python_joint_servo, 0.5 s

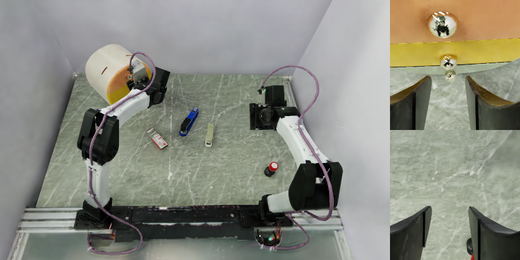R joints 3 80 63 -38 1 0, 333 -293 139, 56 1 -83, 2 -100 0, 48. L joints -26 118 94 -26 -59 -45, 500 212 149, 67 62 -40, 68 -74 -1, 42. Camera -186 4 948, 52 -4 -85, -2 -100 4
right.servo_j([0.047, 1.398, 1.092, -0.672, 0.013, 0.008])
right.gripper.move(0.048)
left.servo_j([-0.462, 2.064, 1.648, -0.457, -1.037, -0.779])
left.gripper.move(0.042)

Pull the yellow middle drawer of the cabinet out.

left.servo_j([-0.426, 2.128, 1.719, -0.444, -1.051, -0.754])
left.gripper.move(0.041)
